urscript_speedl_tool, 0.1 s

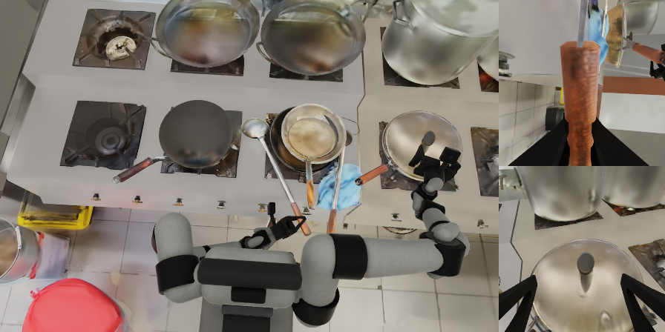R 609 1046 433, 32 30 90, 94 1 -34, 88. L 205 1303 263, 88 15 45, 16 -99 2, 16. Camera 1286, 0 94 35, 100 0 0

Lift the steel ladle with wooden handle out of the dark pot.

speedl(in_tool([0.000, 0.000, 0.000, 0.00, 0.00, 0.00]), a=5) # right
rq_move(1) # right
speedl(in_tool([-0.002, 0.005, 0.000, -0.03, -0.02, 0.00]), a=5) # left
rq_move(255) # left
